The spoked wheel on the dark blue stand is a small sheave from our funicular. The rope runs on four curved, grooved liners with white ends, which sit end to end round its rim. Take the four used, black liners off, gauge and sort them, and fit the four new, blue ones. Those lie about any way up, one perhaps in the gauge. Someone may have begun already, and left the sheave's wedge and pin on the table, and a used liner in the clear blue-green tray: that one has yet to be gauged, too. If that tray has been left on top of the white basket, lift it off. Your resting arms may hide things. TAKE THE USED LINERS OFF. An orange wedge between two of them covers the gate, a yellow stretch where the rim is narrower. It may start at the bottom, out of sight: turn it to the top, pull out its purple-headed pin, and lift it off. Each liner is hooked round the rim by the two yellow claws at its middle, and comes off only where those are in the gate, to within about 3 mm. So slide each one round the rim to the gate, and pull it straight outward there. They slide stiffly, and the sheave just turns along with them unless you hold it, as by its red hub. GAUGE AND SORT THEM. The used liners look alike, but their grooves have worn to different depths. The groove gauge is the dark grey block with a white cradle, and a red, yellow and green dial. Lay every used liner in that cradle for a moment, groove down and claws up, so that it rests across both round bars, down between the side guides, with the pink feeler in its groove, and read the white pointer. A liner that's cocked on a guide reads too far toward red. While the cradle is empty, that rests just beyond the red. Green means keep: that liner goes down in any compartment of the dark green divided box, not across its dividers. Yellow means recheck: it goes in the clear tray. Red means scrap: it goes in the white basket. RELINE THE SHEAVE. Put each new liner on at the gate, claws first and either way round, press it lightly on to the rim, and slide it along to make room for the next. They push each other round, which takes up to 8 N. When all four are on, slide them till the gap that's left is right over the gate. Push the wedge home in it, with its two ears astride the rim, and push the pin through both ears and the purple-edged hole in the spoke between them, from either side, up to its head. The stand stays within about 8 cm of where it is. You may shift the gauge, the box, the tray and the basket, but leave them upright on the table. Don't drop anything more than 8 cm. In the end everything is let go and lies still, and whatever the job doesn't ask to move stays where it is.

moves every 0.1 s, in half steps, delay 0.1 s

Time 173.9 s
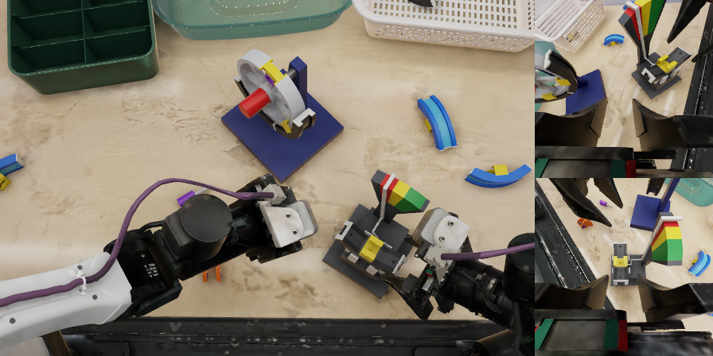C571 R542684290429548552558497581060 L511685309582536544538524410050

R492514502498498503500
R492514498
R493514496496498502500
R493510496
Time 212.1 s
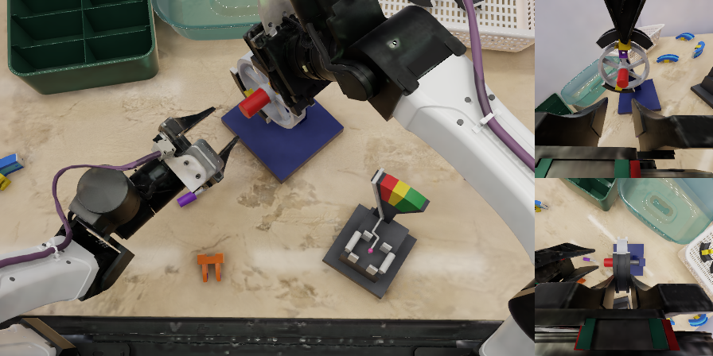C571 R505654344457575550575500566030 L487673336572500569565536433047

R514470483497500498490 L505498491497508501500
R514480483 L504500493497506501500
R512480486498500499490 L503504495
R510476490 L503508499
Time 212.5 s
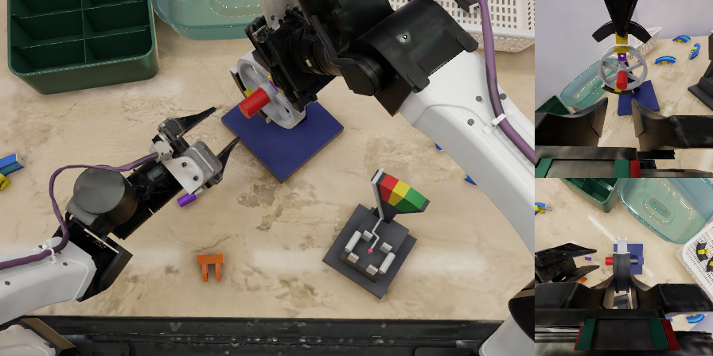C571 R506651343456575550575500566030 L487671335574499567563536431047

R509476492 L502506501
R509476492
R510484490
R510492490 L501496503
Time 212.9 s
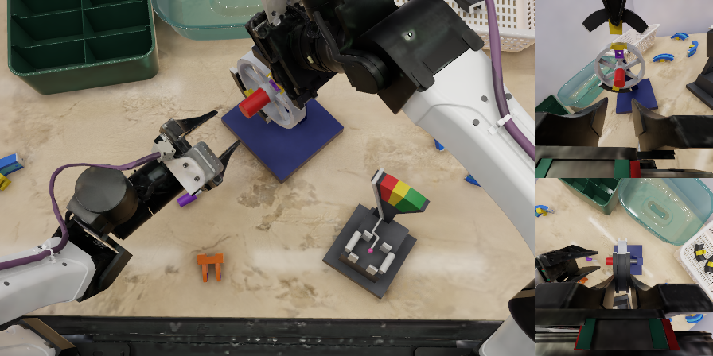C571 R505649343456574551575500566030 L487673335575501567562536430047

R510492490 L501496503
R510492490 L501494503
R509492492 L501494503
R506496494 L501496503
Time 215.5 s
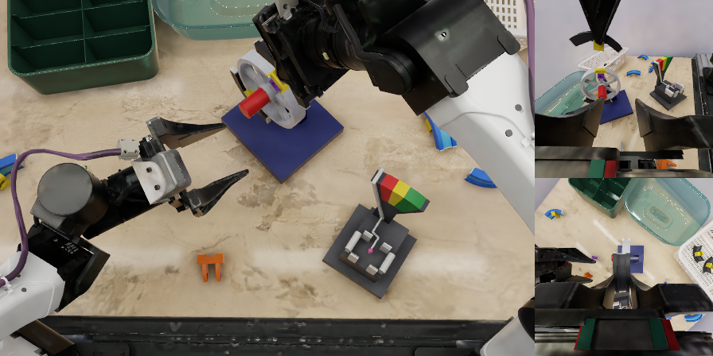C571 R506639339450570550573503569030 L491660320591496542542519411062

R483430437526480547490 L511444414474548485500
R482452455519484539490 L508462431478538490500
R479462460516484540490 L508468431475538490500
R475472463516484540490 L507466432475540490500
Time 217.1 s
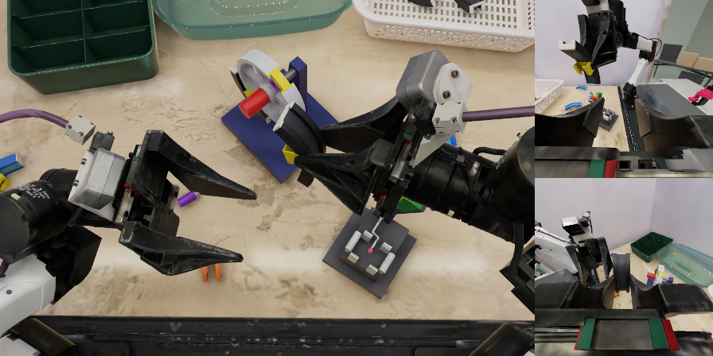C571 R509620305411504545545513588030 L495632289595473483481493402062

R493468429525480553490 L503502490494504503500
R492476454518484541490 L503504495494504503500
R491492464511486532490 L503504495494504503500
R490506473507490525490 L503506495494502503500
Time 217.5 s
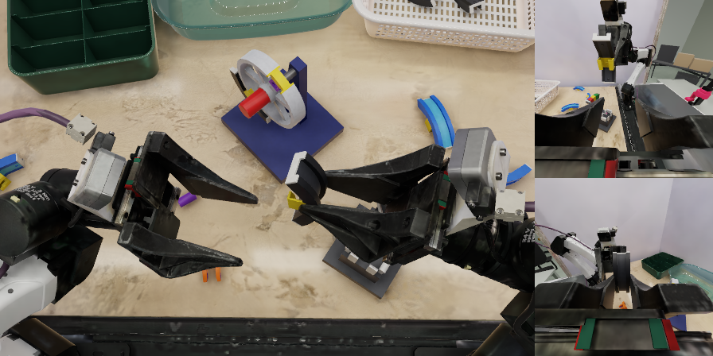C571 R510616292409475533532509594030 L495631288594473481478492403062

R487530474502490517490 L504506498495502504500
R488536477497490512490 L503506499
R490530490495494509490 L502506501
R489528498494498506490 L501504503
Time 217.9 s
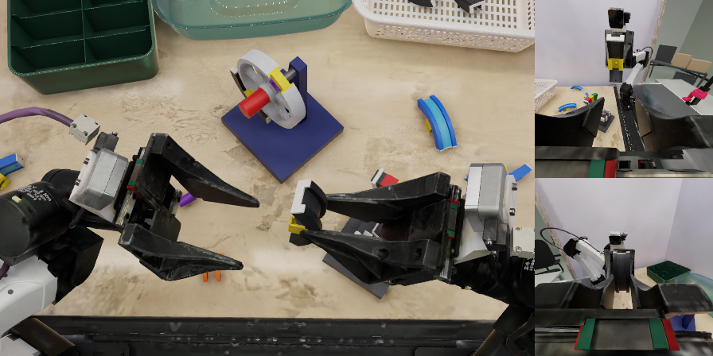C571 R510617287410466526525506597030 L496631287594473480477490403062

R487532502492498502490
R487538502489498498490
R488540505489500498490
R488542505488500497490
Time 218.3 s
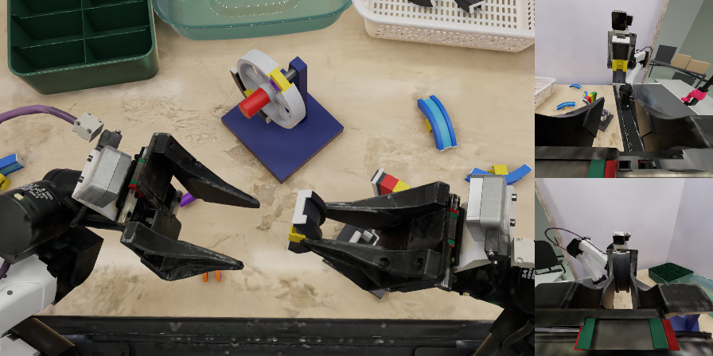C571 R510618285410464524524506597030 L496632287595474480477488403062

R486540508488500497490
R489534512488502497490
R489528515489502498490
R490526513489502498490
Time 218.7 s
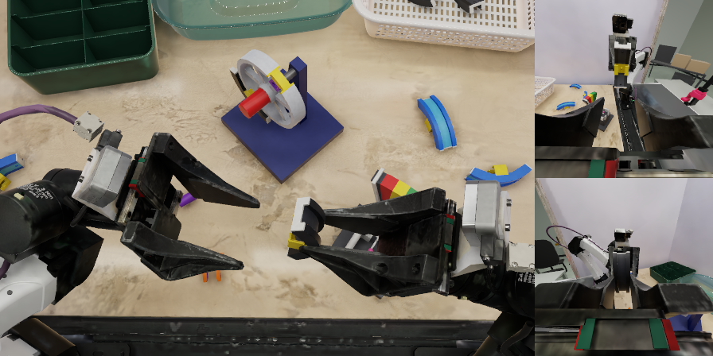C571 R510620284409465523522506597030 L496632287595474480477488403062

R490526513489502498490
R489528515489502498490
R489526515489502498490
R491518511492502498490
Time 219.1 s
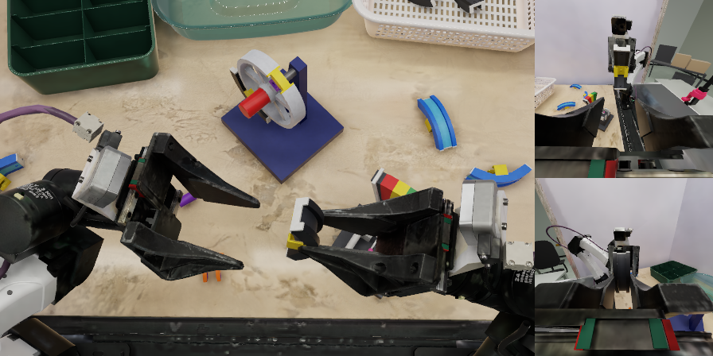C571 R509622285409465524522508597030 L496632287595474480477489403062

R496506507
hold
R501494498
R501496498
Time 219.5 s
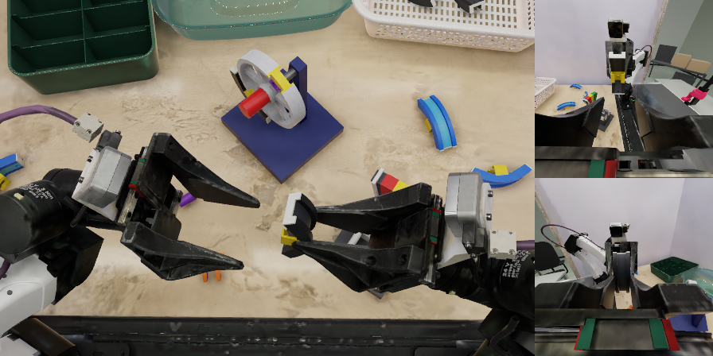C571 R508624286409467526523511597030 L496632287595474480477489403062

R501496498
R501496498
R501496498
R501496498
R501496498
hold
L508504507500496500500
L514508515500492500500
L532506516499490502500
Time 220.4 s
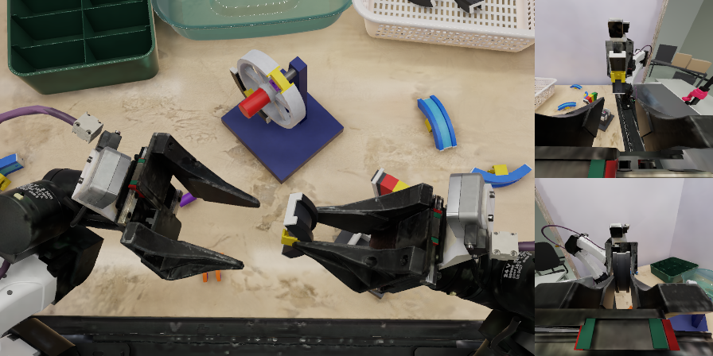C571 R508624286409467526523511597030 L496632287595474480477490403062

L548506516497488501500
L543506518495488501500
L539510516494490503500
L536514514491492504500
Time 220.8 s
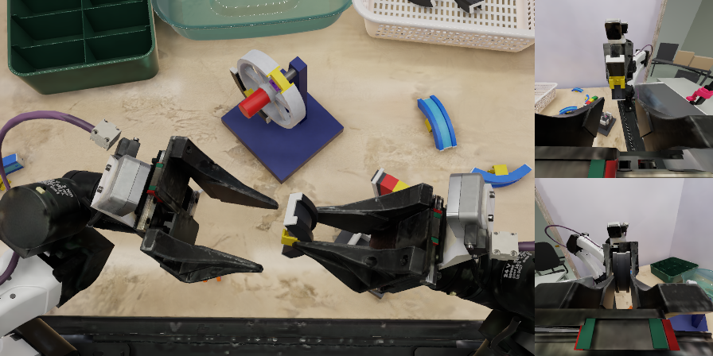C571 R508624286409467526523511597030 L501631286594474480477494403062

L536512505492494502500
L531510502492496502500
L522510506494494503500
L519508507495496501500
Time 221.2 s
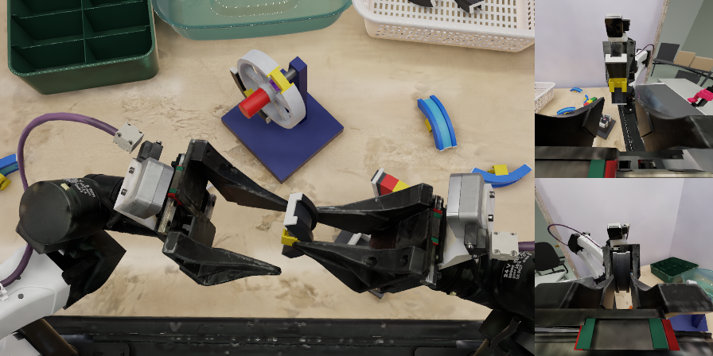C571 R508624286409467526523511597030 L505632286594474480477492403062

L520508505495496501500
L522508501494498503500
L518506501495498501500
L512504503
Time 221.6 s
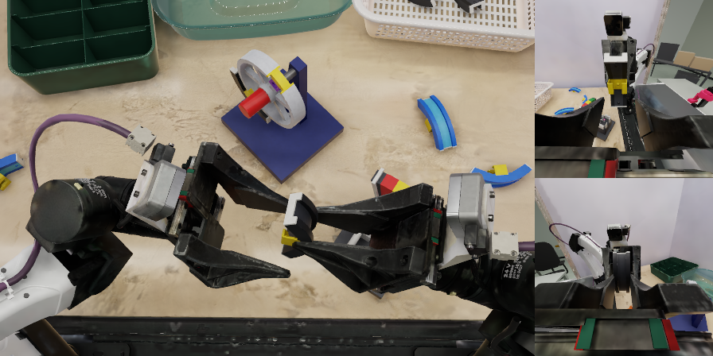C571 R508624286409467526523511597030 L507632285594474479477492403062

L511506504495498501500
L509508505495498501500
L509506505495498501500
L507504504
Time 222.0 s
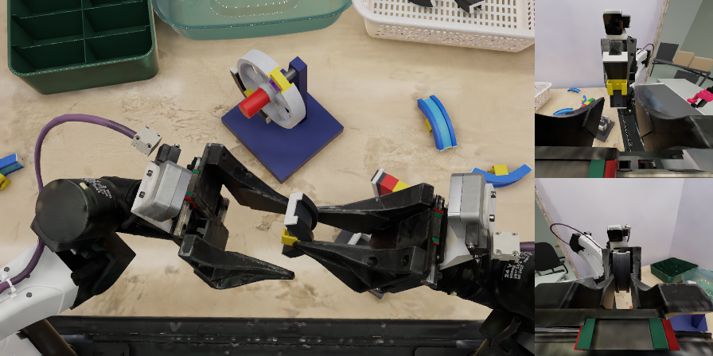C571 R508623286409466526523511597030 L508633285594475479476491403062

L505502503
L505502503
L504502505
L502502504
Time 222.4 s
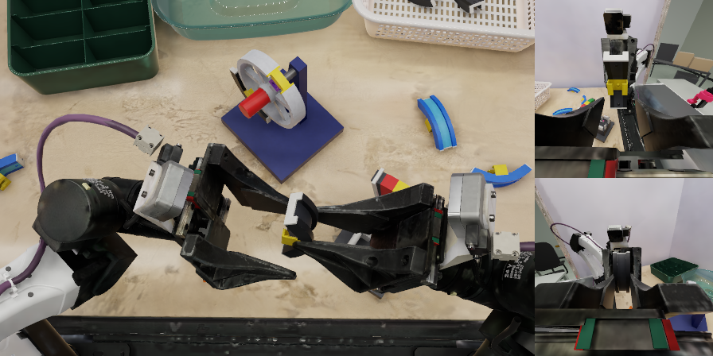C571 R508623286409466526523511597030 L509633285595474480477491403062

hold
hold
hold
hold
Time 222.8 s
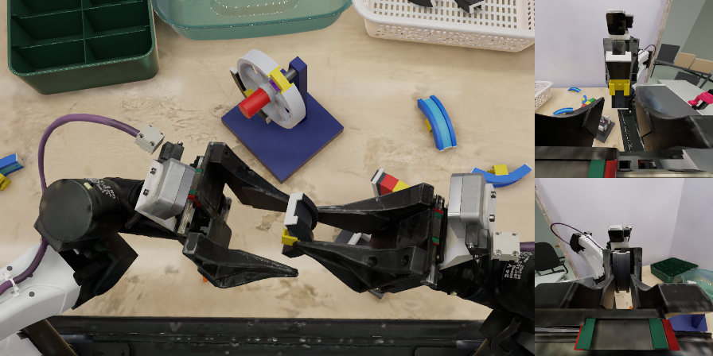C571 R508623286409466526523511597030 L509633285595474481478490403062

L500502500499500502460
L500502500499500502460
L500500500499500502465
L500500500500500500487
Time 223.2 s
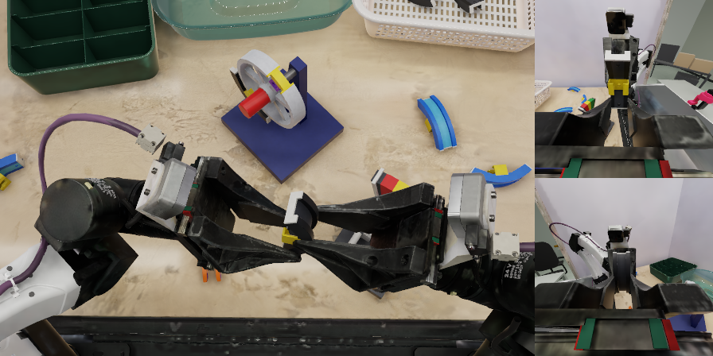C571 R508623286410466526524511597030 L509633285595475481477490403030

L500500500500500500487
L500500500500500500487
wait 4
R500500500500500500525
R500502500500500500525
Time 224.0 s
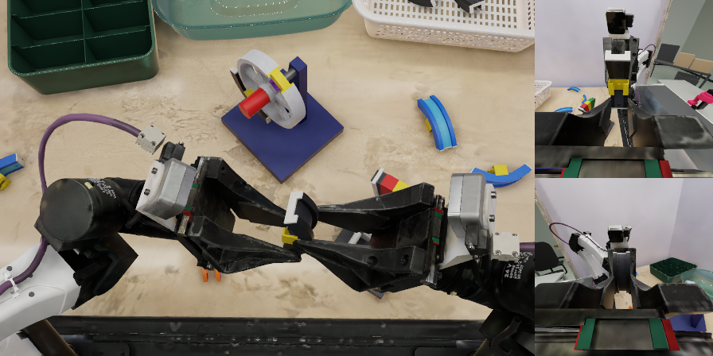C571 R508623286409466526524510597031 L509633285595475481477490403030

R500502500500500500522
hold
L500496500
L498496499
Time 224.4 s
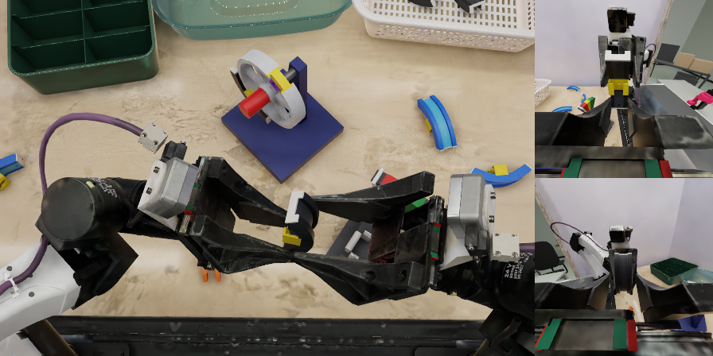C571 R508623286409467525523510597054 L509634285595475481478489403030

L498496499
R501506498498498499500 L498496499
R499510497497496498500 L498496499
R511516485492490493500 L500500500502500501490
R522522478489486491500 L500504500
R548516481492494493500 L504522500503502511490
R570508492495504497500 L506542501504504521490
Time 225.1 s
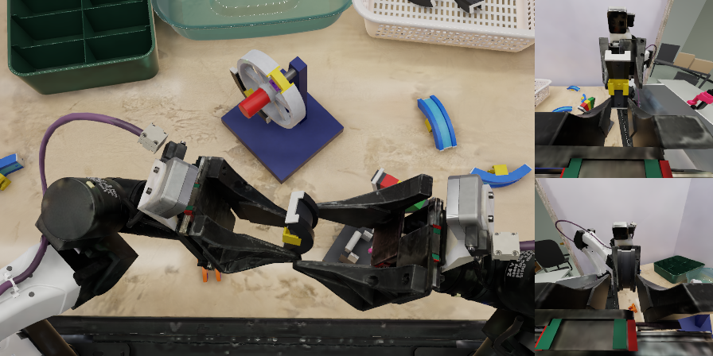C571 R510624284408469522519512597054 L509634285595475481478489403030

R574492504500516500500 L508550502506506529490
R567484511502524501500 L508552498510510534490
R547490515498522499500 L506546494510510531490
R542470508503522502500 L502544492511512529490
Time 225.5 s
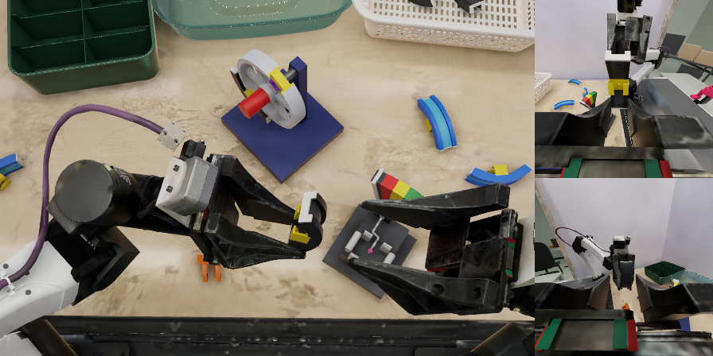C571 R522618283412463529529506596054 L511638287597486480479490403030

R542448499509522508500 L502544489509512528490
R545434494515524511500 L502544489509514528490
R532454500509520508500 L501534487507512520490
R535452504508522509500 L498536487506512522490
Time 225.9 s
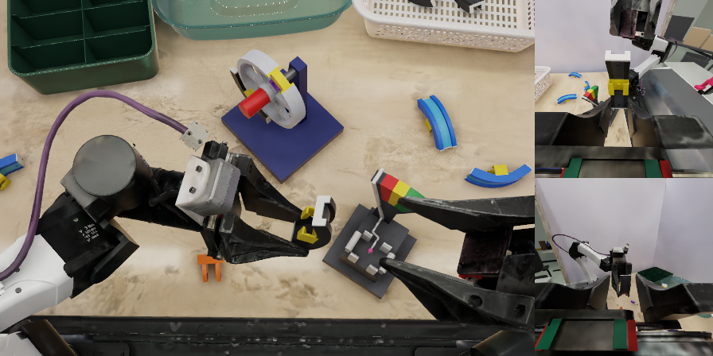C571 R528609281416457533536500593054 L512641288598497478478493403030

R537450508508524509500 L500540488507512525490
R548434505511528513500 L502540489508514526490
R539448504509522512500 L500534488507512520490
R537450503509522512500 L500544488506514526490
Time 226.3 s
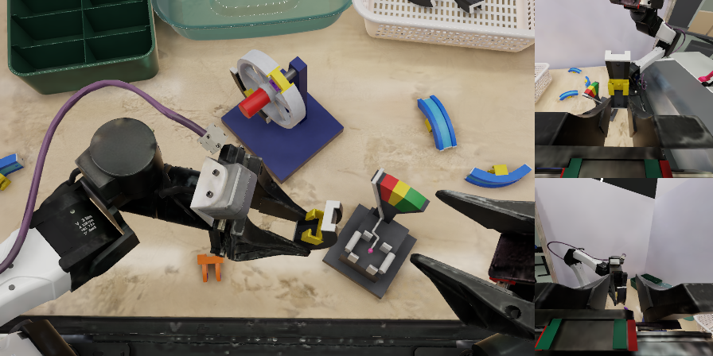C571 R534601280422450537546495589054 L513643288597506477477496403030

R536452502510522510500 L500550488507514532490
R531458502509520508500 L504550493512516539490
R525466501509516505500 L501558494514514543490
R510486499503506502500 L499568495516514548490
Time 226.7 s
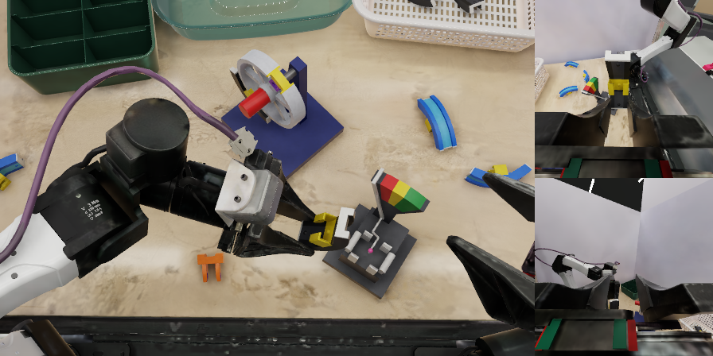C571 R539594281429445544557493582054 L515645289594520473473500404030

R503496499 L494574494516516553490
L496574495518516557490
L495570497518516557490
L493570496518516557490
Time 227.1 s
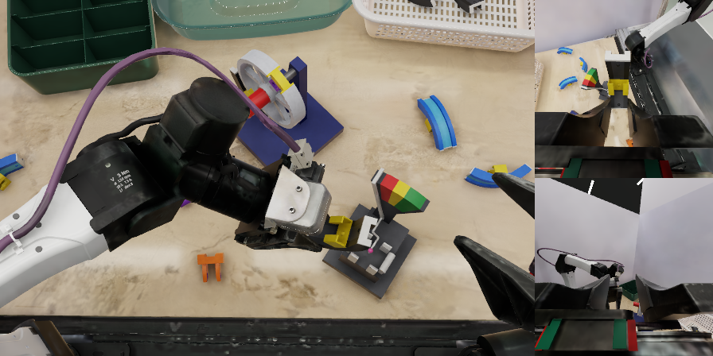C571 R539593280429444544557492582054 L518651290586542473468504405030

L490568497517516558490
L490568497517516558490
L489566496517516558490
L487564495517516558490
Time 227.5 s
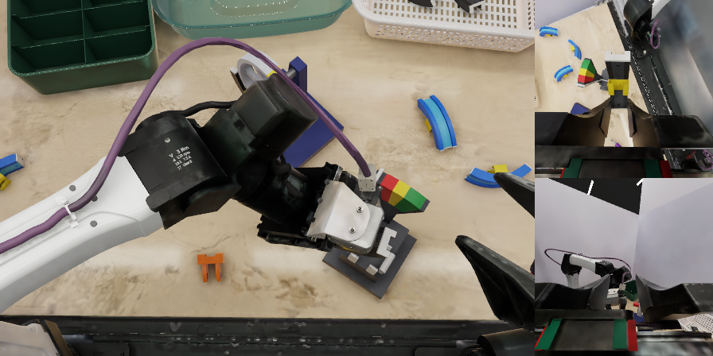C571 R540593280430444544557492582054 L521658292571565474461506408030

L486560496517516558490
L485558498517516558490
L483558497516514560490
L479558497515514562490
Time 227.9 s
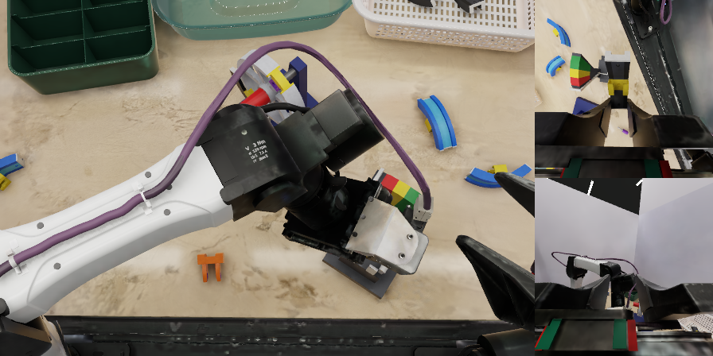C571 R540593280430444544557492582054 L524665293551583480453507412030

L475556495515514562490
L489554498513514554490
L503552499512512546490
L512552500509510533490
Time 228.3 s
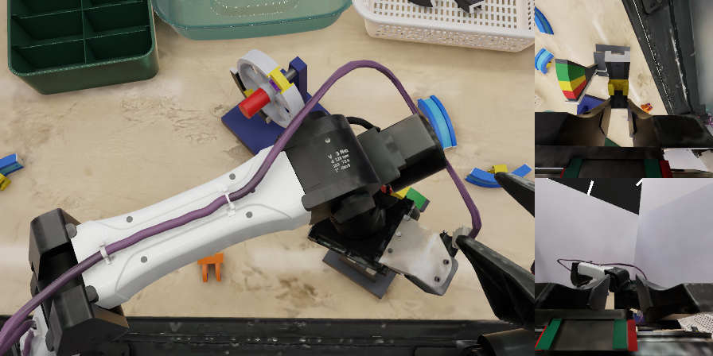C571 R540592280430444544557492582054 L528672295530595487447506416030

L510552499504508521490
L500546496498506515490
L492538498496504511490
L489538498494504510490
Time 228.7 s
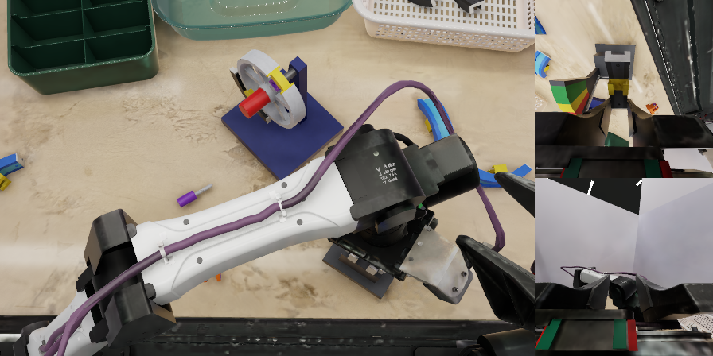C571 R540592280430444544557492582054 L531678296521597492444506418030

L487538499491502511490
L485540498491502511490
L483542497489502512490
L485542498489502512490
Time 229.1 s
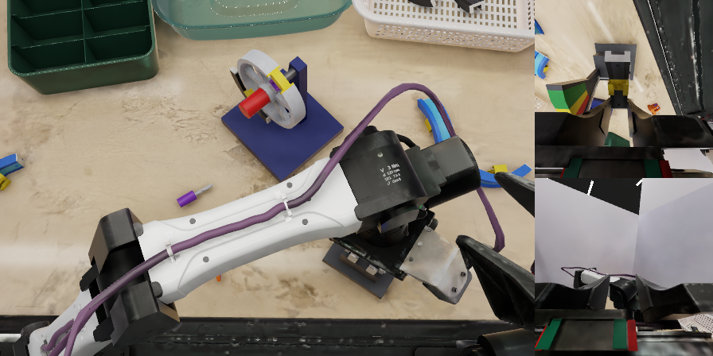C571 R540592280430444544557492582054 L532679297520598493443506418030

L488538500490500510490
L491538504490500510490
L492532507491500508490
L493524508492500507490
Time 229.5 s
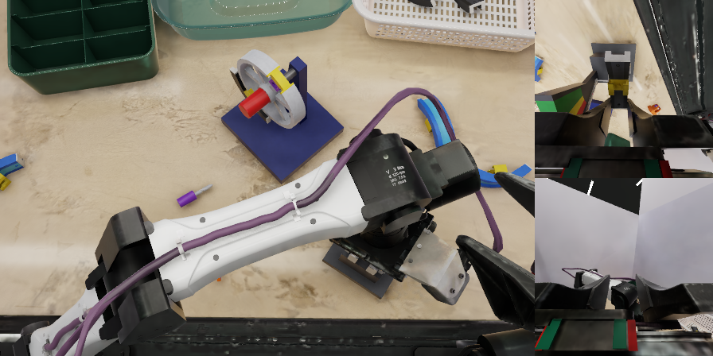C571 R540592280430444544557492582054 L532683297517598492442503419030

L493516505491498504490
L492510502492498502490
L488510500491500504490
L489510498491500504490
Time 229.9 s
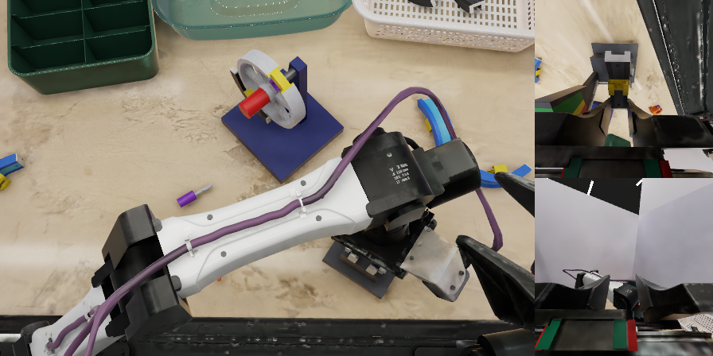C571 R540593281430444544557492582054 L532684298517598492442503419030

L489510498491500504490
L488510497491500504490
L491508492494500503490
L493506489494500503490
L495504488
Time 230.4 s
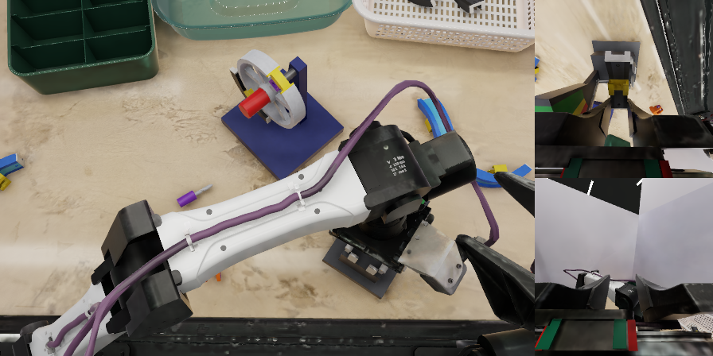C571 R540593281430444544557492582054 L532685299517598490443502418030

L494504490
L495504493
L498504496
L498504496
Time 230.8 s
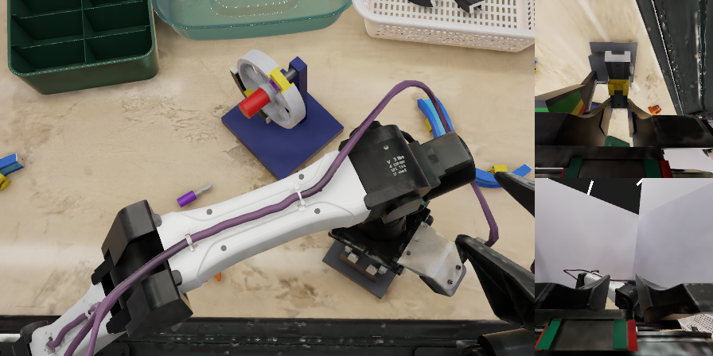C571 R540593281430444544557492582054 L531685298517598489443500418030

L498504499
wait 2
L500504500500500500490
L503504499499500497490
L500508500
L500506500498500496490
L503498502
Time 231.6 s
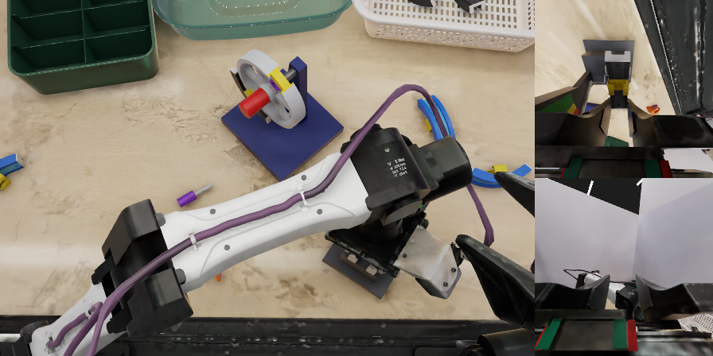C571 R540593281430444544557492582054 L530687298514598487443497418030

L506488501500500493490
L503486502500500493490
L503482502500500493490
L503482502500500493490
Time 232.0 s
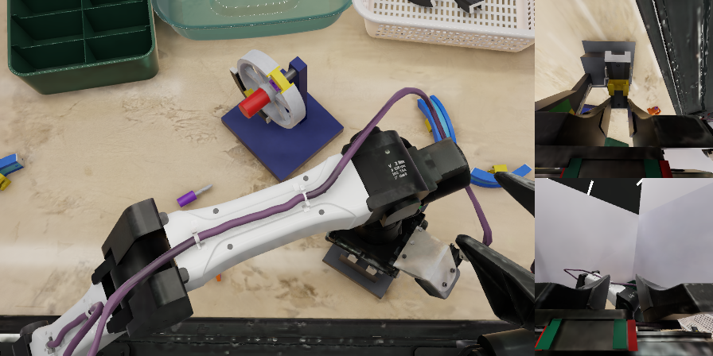C571 R540593281430444544557492582054 L530689298514598487443497418030

L502482501500500493490
L502482501500500493490
L502482501
L502480501
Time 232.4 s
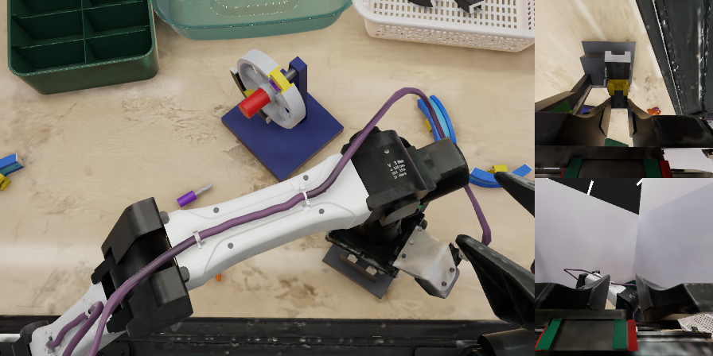C571 R540593281430444544557492582054 L530689298514598486443497418030

L503478499
L502482501
L502488501
hold
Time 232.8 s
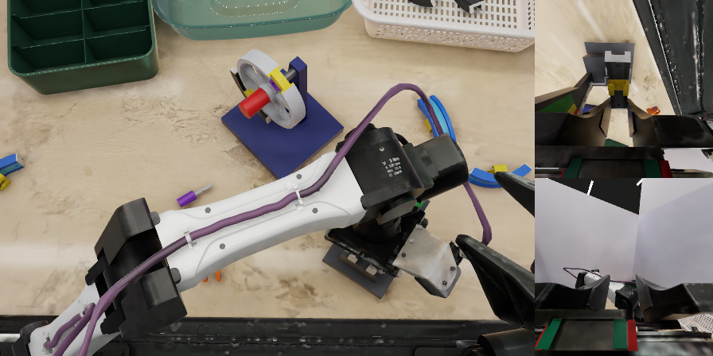C571 R540593281430444544557492582054 L531687297517598486443498418030

L499504502
L499506502
L499506502
L501506503
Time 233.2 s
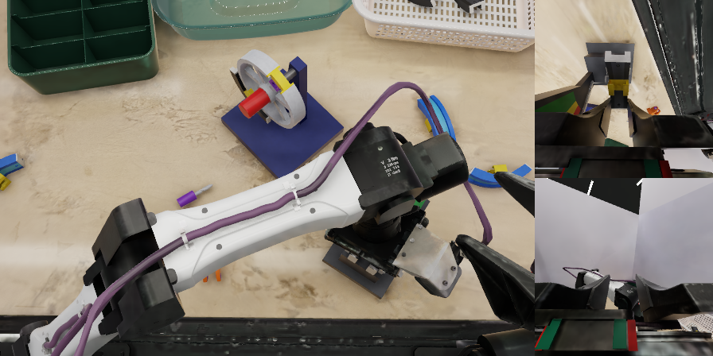C571 R540593281430444544557492582054 L531686297518597486443499418030

L501506503
L501506503
L501506503
L501506503
L501506503
L501506503
L500504504
L500504504501500503490
L501504505
L504504505
L501502503
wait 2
